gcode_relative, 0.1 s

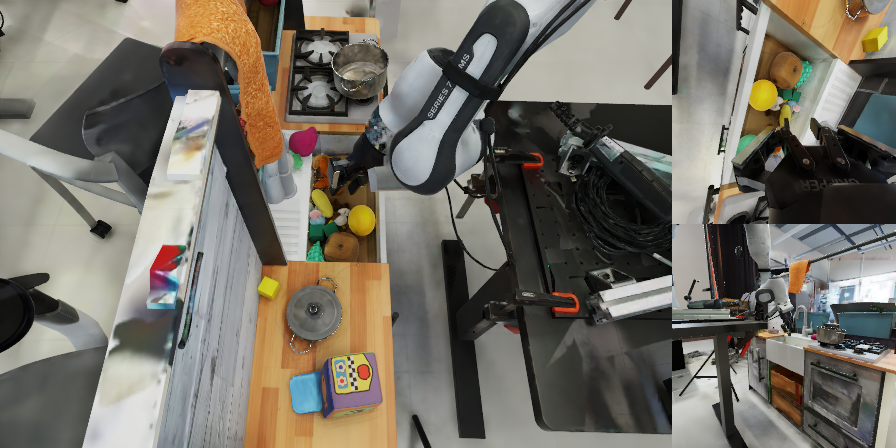R 625 -98 41, 41 9 -91, 83 36 42, 43. Camera 619 362 786, 2 -46 -89, -100 -6 1

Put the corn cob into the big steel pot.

G91 G1 X-0.9 Y-6.2 Z-1.9 A0.1 B-0.5 C-0.1 S42.2
